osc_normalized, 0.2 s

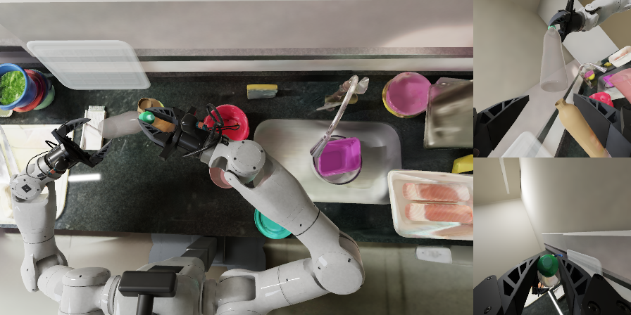R 438 22 546, 40 91 6, 88 -37 -31, 30. L 448 222 370, 56 -81 19, -57 -54 -62, 90. Camera 242 -198 1173, 17 1 -98, 3 -100 -1

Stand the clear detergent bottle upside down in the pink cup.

[0.000, 0.000, 0.000, 0.000, 0.000, 0.000, 0.60, -0.026, -0.031, 0.032, -0.037, -0.023, -0.009, -1.00]
